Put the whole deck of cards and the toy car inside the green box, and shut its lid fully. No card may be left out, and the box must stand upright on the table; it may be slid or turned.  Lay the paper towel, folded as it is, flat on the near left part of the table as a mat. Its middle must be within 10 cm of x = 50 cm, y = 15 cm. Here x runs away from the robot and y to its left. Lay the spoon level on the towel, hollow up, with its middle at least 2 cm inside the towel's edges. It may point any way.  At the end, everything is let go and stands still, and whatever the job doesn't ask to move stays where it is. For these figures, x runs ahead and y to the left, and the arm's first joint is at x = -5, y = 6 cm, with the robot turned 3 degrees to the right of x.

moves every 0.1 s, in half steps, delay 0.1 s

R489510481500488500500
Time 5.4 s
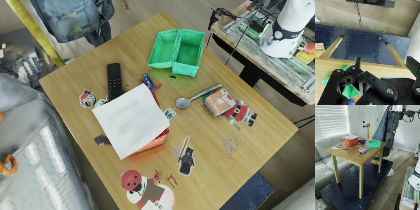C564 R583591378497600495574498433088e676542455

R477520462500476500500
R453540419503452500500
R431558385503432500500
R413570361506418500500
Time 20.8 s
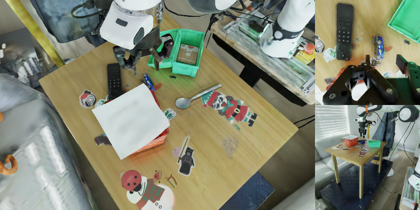C564 R494616334501600500596499529056e599547392

R503498503
R503500503
R504500502
R504500502
R505516506498504501500
R506532513498508501500
R506560516498510501500
R505580514500512503500
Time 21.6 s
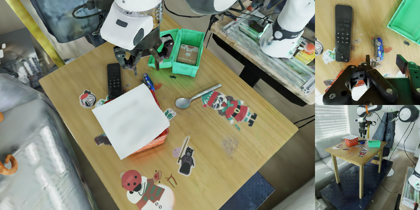C564 R494619335501600500596498527056e599547392

R504586507498510504500
R504584502498506504500
R503566497497504505500
R502550496497504505500
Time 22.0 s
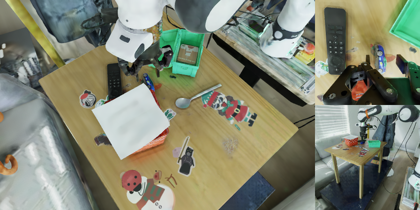C564 R495631337502600501597498525056e599547392

R499532493497504505500
R499518493
R498510491
R498508491
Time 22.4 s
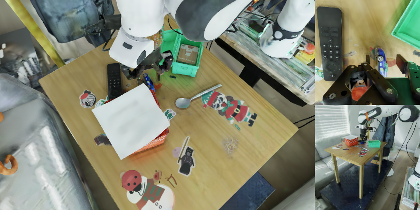C564 R495634337502600501597498524056e599547391

R498508491
R498508491
R500506494
R502502496
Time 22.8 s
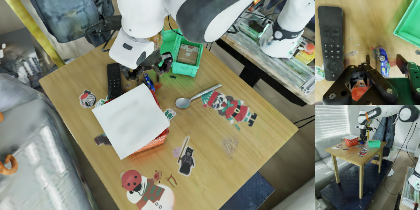C564 R494635336500600500597500523056e600547391

R504500499
R504496499
R504496502
R503496503
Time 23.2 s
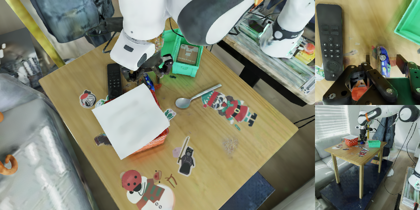C564 R495635336499600500597501523056e600546391

R500498503
hold
hold
hold
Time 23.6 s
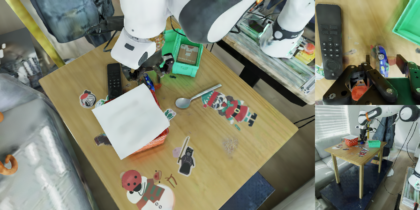C564 R495635336500600499597501523056e600546392

hold
R497500503502498499460
R497500503502498499460
R497500503502498499460
R497500503502498499460
